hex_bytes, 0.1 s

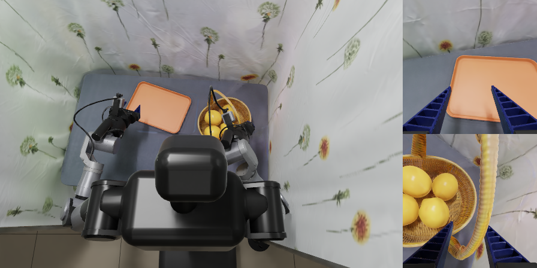R 173 1109 394, 19 71 68, 84 -48 26, 50. L -324 1152 506, 23 51 83, 97 -1 -26, 67. Camera 1289, 0 95 30, 100 0 0

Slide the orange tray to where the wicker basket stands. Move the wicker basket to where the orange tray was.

8B485980A78E8717588537957808687F079682B822
